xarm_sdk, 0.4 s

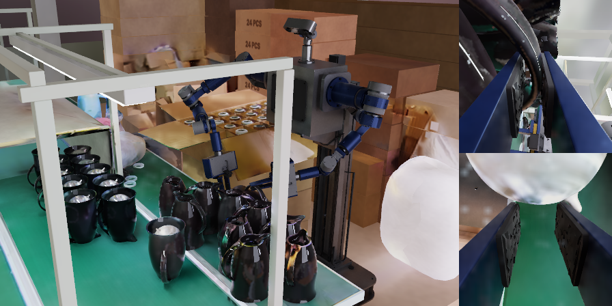R 295 -146 76, -5 25 -97, 99 16 -1, 26. L 289 45 176, 91 -38 -16, 15 -5 99, 10. Camera 1330 1418 946, -52 -78 -34, -83 56 0
right.set_servo_cartesian([295.0, -146.2, 75.5, -179.6, -14.9, 99.2])
right.set_gripper_position(255)
left.set_servo_cartesian([288.7, 45.4, 176.0, 99.1, 0.5, 67.6])
left.set_gripper_position(102)

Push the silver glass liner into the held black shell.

right.set_servo_cartesian([286.2, -96.0, 81.9, -179.6, -25.1, 98.9])
right.set_gripper_position(259)
left.set_servo_cartesian([286.4, 44.2, 174.4, 99.2, 0.8, 67.5])
left.set_gripper_position(0)
